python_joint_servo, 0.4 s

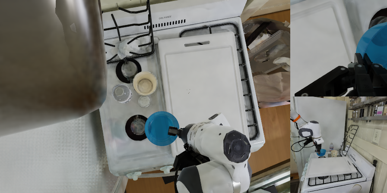R joints -13 -13 38 -154 39 152 24, 410 187 138, 14 24 -96, 54 79 28, 4. Camera 507 261 1095, 6 -2 -100, -38 -92 -1
arm.servo_j([-0.231, -0.226, 0.661, -2.693, 0.689, 2.645, 0.423])
arm.gripper.move(0.004)

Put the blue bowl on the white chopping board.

arm.servo_j([-0.277, -0.325, 0.534, -2.769, 0.699, 2.587, 0.307])
arm.gripper.move(0.000)
